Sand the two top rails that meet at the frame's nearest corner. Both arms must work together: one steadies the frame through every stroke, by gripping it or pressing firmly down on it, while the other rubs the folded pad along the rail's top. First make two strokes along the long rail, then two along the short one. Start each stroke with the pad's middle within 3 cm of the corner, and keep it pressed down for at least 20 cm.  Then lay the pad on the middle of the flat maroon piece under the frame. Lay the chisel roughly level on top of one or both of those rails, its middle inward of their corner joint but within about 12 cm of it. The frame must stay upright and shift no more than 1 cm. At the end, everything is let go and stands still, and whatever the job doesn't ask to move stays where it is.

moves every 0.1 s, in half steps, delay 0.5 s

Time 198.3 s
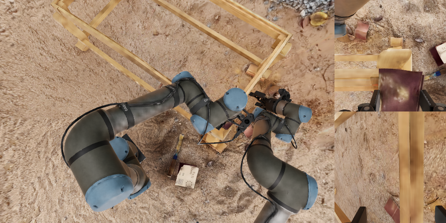C573 R616841372447568551557573462088 L559771320509600502437507423056

hold
hold
hold
hold
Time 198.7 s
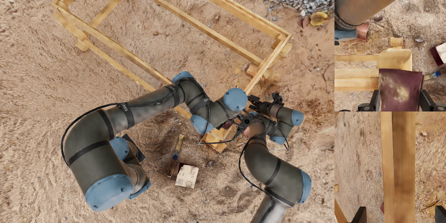C573 R612853373443564551554576465088 L559771320509600502437507423056

R485518514
R459550539
R447562549
R464540530
R489512509
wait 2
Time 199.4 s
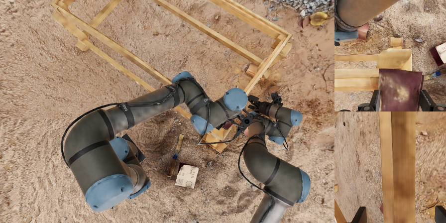C573 R610855374443564552554576465088 L559771320509600502437507423056

hold
hold
R503500500500500500460
R500500500500500500460
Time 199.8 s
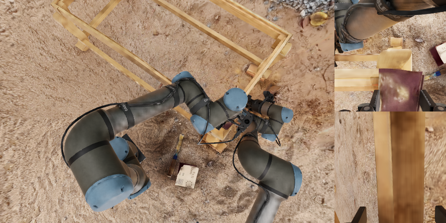C573 R604862379443564551554576465088 L559771320509600502437507423056

R500500500500500500460
R500502500500500500460
R500502500500500500460
R498500499500500500460
R500500500500500500460
R500500500500500500460
